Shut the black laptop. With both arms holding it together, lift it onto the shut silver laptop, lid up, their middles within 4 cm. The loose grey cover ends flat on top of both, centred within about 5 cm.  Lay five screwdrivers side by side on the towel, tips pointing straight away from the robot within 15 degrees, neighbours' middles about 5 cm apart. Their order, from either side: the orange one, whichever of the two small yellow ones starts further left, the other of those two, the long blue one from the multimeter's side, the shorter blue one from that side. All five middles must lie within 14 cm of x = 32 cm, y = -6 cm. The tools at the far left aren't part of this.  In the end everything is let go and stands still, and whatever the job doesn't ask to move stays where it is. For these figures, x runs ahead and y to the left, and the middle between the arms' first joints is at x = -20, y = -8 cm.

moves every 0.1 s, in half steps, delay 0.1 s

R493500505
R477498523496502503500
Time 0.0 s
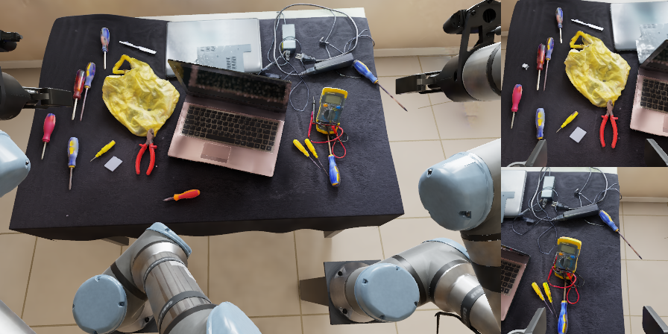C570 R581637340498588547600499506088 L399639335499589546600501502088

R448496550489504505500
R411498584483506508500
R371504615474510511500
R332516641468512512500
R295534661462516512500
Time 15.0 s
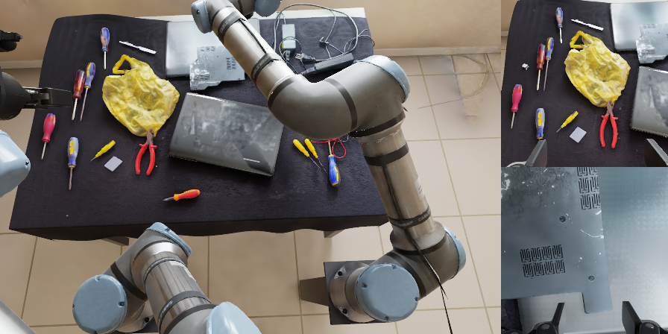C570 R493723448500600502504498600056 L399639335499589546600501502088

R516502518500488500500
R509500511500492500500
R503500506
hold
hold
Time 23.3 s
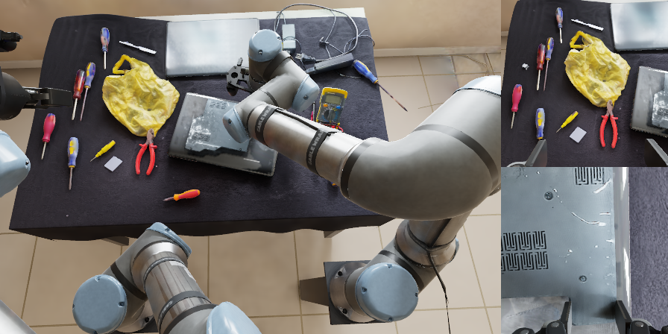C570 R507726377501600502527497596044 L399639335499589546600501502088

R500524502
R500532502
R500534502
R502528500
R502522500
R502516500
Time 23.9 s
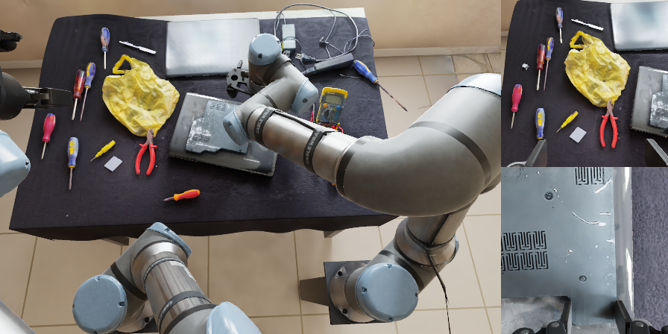C570 R507729377501600503527497596044 L399639335499589546600501502088

R502512500500500500514
R502508500500500500512
R500506500500500500512
R500504500500500500512
R500504502498500500512
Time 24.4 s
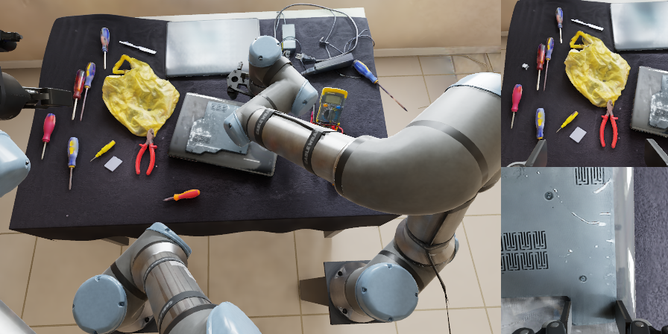C570 R507731377501600503527497596051 L399639335499589546600501502088

hold
R502490500
R500476502
R500464500
R500456500
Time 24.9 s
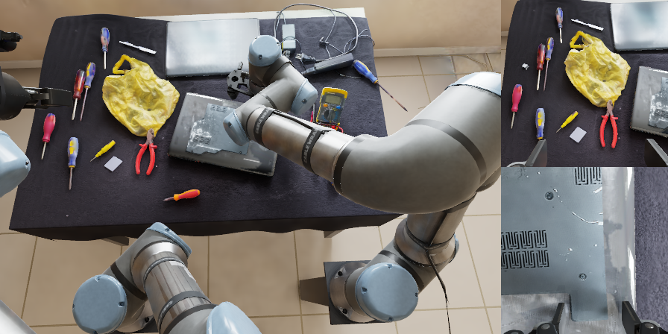C570 R507731377501600502527498596056 L399639335499589546600501502088

R500450500502500500489
R500448500502500500489
R500448502502500500489
R498446502
R498446502
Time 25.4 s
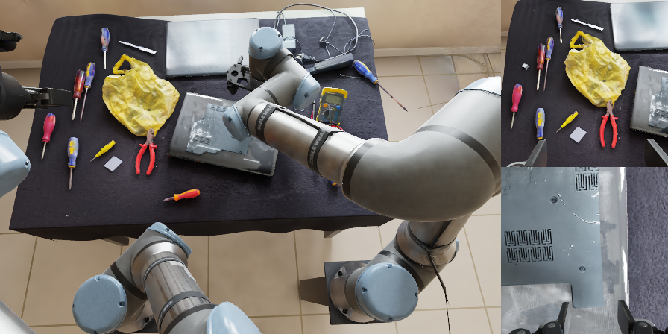C570 R507724377501600502527498596047 L399639335499589546600501502088

R498446500
R498444500
R498448500
R498460500
R500472500
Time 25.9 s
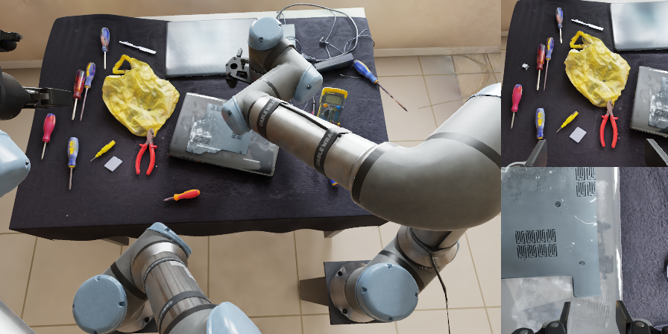C570 R507716377501600502527498596045 L399639335499589546600501502088

R500482500
R500490500
R500492502
R498494502
R498496502
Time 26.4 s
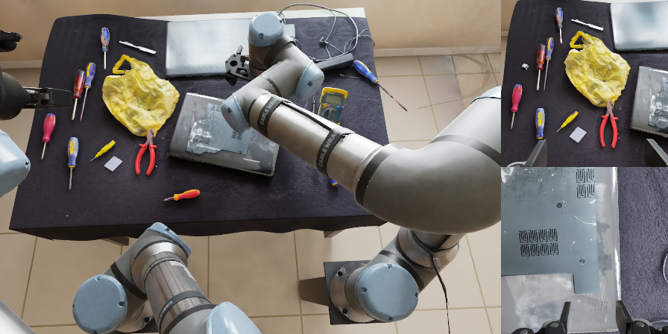C570 R507714377501600502527497596045 L399639335499589546600501502088

hold
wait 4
R502502498500502502500
R504508498499512506500
R511518495499524512500
R517528492498540520500
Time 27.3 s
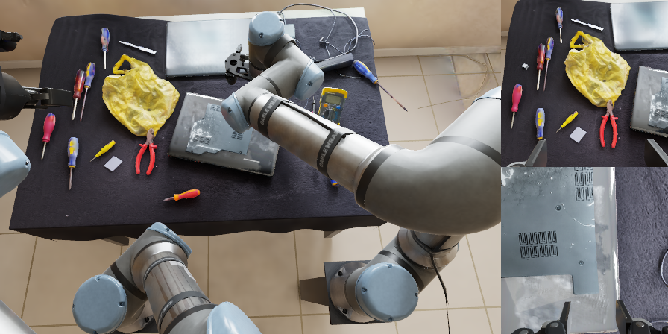C570 R507714377500600503529497596045 L399639335499589546600501502088

R524538489497558528500
R530544483494572534500
R535546478491584539500
R542546473489594545500
R546542467484600550500
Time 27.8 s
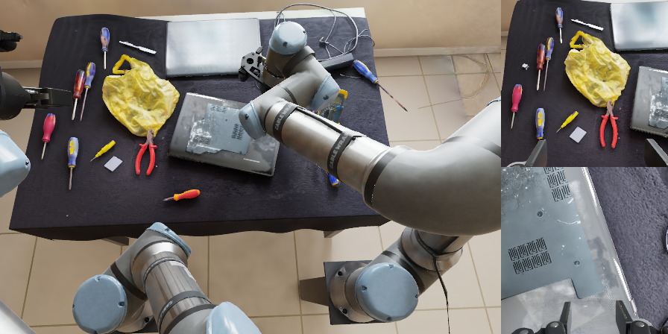C570 R510719375487599503556505583045 L399639335499589546600501502088

R549536460479604554500
R552528452477606558500
R553518446473604557500
R554508440471598557500
R552498436469592557500
